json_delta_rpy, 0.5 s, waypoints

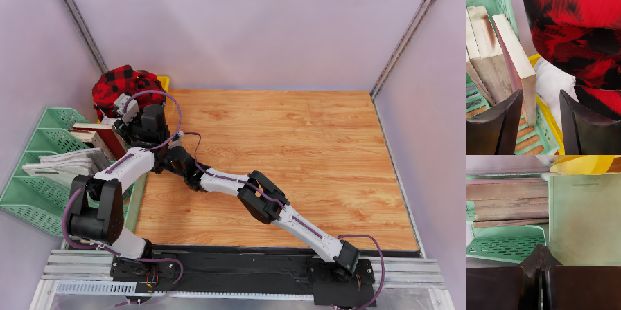R 339 368 99, 45 89 -7, -3 -6 -100, 0. L 391 398 216, 46 88 -9, 89 -46 4, 36. Camera -168 13 939, 53 2 -85, 3 -100 -1

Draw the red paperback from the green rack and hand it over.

{"right": {"position": {"x": -0.8, "y": -1.0, "z": -12.7}, "rotation": {"roll": -1.6, "pitch": 0.6, "yaw": 0.0}}, "left": {"position": {"x": -0.3, "y": 44.0, "z": -29.7}, "rotation": {"roll": -7.1, "pitch": 1.9, "yaw": 3.2}}}
